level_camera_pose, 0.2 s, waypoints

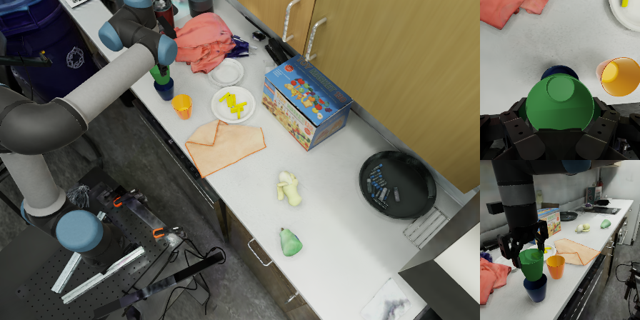R -295 950 856, 0 100 0, 56 0 -83, 75. Camera 1120, 0 89 45, 100 0 0
R426737464500600500556500417075

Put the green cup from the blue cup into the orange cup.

R430738460500600500553500415035
